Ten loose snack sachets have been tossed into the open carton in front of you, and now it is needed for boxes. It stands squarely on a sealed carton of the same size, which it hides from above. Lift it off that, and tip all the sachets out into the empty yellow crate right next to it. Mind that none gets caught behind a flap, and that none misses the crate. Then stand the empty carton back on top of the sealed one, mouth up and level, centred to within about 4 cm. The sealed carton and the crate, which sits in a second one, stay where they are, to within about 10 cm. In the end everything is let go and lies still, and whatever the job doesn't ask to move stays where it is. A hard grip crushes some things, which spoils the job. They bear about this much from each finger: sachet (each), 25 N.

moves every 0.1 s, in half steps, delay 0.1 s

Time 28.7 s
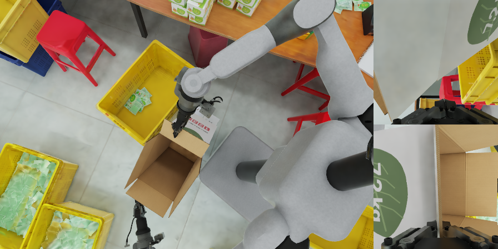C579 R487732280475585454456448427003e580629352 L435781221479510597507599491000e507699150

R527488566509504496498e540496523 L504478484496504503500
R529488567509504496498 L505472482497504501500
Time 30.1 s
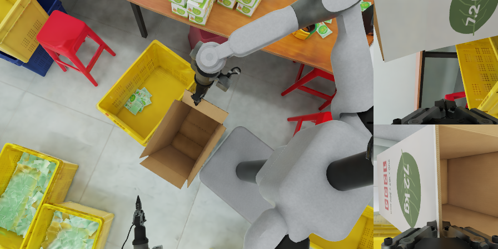C579 R511736318491597478450476417003e597624359 L442763217491514599505599486000e505678141

R526518558509502496498 L510472489497504501500
R522516554508502497498e520512513 L504474488
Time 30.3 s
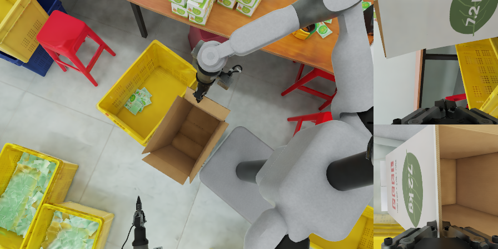C579 R514738323493598481449480416003e598624359 L443760217492515599505599486000e505675140

R519516546506504496498 L504476488496502503500
R519520546506504496498 L505476489
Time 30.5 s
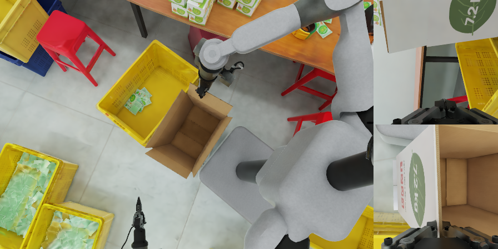C579 R517740328495599485449484416003e600625360 L444757216494515599505599485000e505672139

R520524549506502496498 L504476488497502501500
R519524546506504496498 L505480491
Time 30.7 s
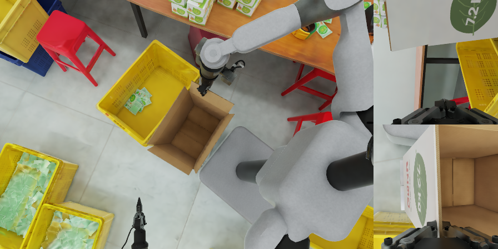C579 R518741331496599487449486415003e601626361 L445755216494516599504599485000e505670139

R517522540505504498498 L503480490497502501500
R517524540505504498498 L503480490
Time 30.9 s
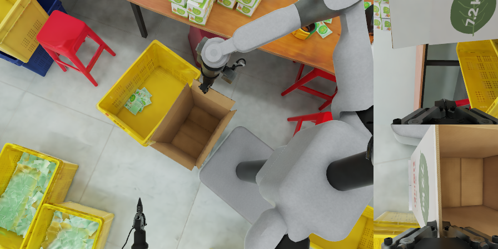C579 R521744335498599490449490415003e602627361 L446753216496516599504599484000e505667138

R508514529 L498488490
R506512523502504501498 L497490492499500502500
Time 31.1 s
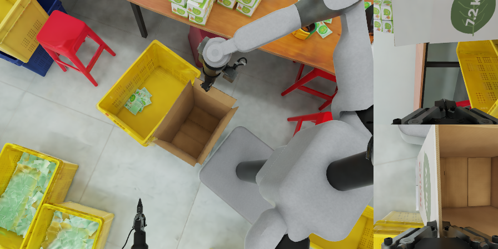C579 R523746338499600492448492415003e602627362 L446751216496517599504599484000e505665138

R507514526503502499498 L498490490
R509516527 L498488490497500501500
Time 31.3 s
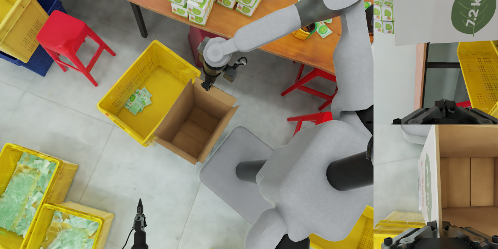C579 R524747339499600493448493415003e603628362 L447751216497516599504599484000e505664138

R503508520 L497494492
R503506515500504500498 L496494494
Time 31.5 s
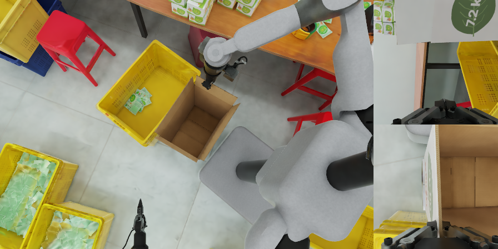C579 R525748342500600494448495414003e603628362 L447750215497517599504599483000e505663138

R502508517 L497494492
R504508518 L496494491497500501500
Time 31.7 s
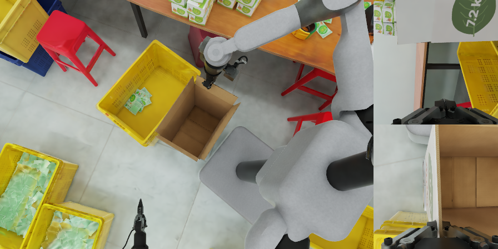C579 R526749342501600494448495415003e603629363 L448749215497517599504599483000e505662138

R502508517502504501498e501492498 L496496491
R502506514e499490497 L495494493
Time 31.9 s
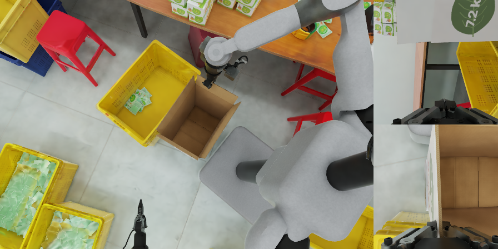C579 R527750344501600495448496415003e603629363 L448749215498517598504598483000e505661138

R500504513 L495492493
R501504516 L495494493
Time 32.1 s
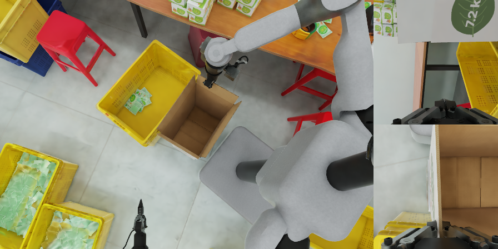C579 R527751344501600495448497415003e603628362 L448748215498518598504598483000e505660138

R501504516500502500498 L495496493
R499504515 L493498492
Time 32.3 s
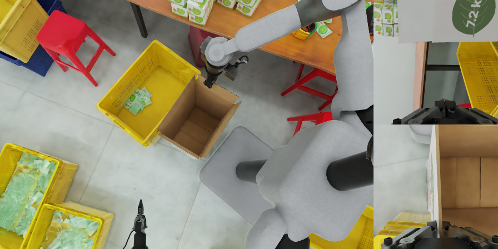C579 R527751344501600495448496415003e603628362 L448747215498518598504598483000e505660138

R498504512 L493498492
R501504512 L493500492
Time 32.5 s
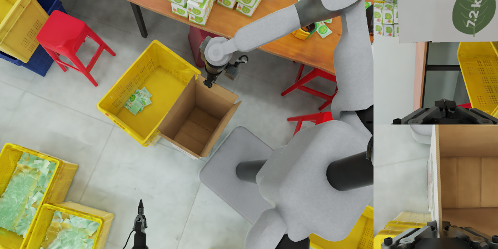C579 R527751344502600495448497414003e603628362 L448747215498517598504598483000e505660138

R501504512 L493500492
R501504512 L494500495
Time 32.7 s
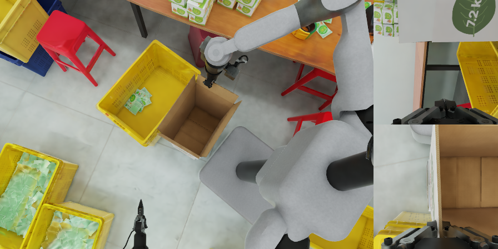C579 R527751345502600495448497414003e603628362 L448747215498518598504598482000e505659138

R499502511 L495498497
R498502508 L496498498
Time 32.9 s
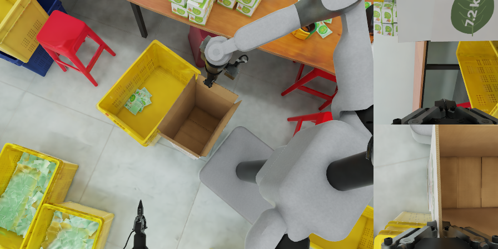C579 R527751345502600495448497415003e603628362 L448747214497518598504598482000e505659138

R499502506
R499502506
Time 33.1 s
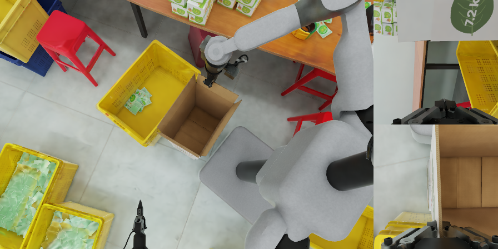C579 R527751345502600495448497415003e603628362 L448747214497518598504598482000e505659138

R499502506
R499502506
R499502506
R499502506
R499502506
R499502506
R499502506
R499502506502502501518
R499502506502502501518
R500502504500500500515
